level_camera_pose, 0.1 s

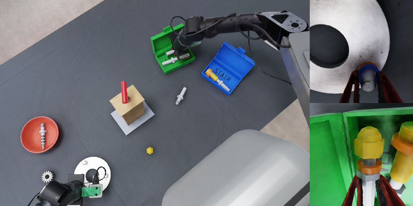R 77 882 480, -21 96 18, 38 25 -89, 13. L -267 898 -69, -1 100 0, 1 0 -100, 24. Camera 919, 0 96 28, 100 0 0
R519721370479596518538525411013 L433725233499600500501500400024

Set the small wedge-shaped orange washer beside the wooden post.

R519722369479596517539524411000 L434726232500600500501500400010
